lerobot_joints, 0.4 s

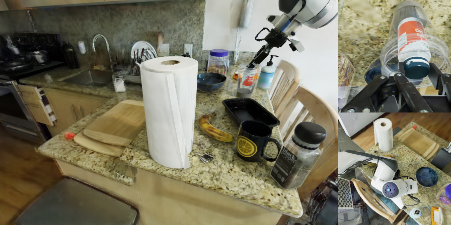R joints 18 9 -42 -112 38 132 -74, 640 -182 161, 43 22 -88, -47 88 -1, 39. Camera 248 589 388, 69 -50 -52, -60 -80 -3
{"j1.pos": 18.4, "j2.pos": 8.6, "j3.pos": -42.0, "j4.pos": -111.7, "j5.pos": 38.3, "j6.pos": 132.1, "j7.pos": -73.7, "grip.pos": 45}

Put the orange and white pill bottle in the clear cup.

{"j1.pos": 17.5, "j2.pos": 9.6, "j3.pos": -41.3, "j4.pos": -110.7, "j5.pos": 40.8, "j6.pos": 131.6, "j7.pos": -74.8, "grip.pos": 27}
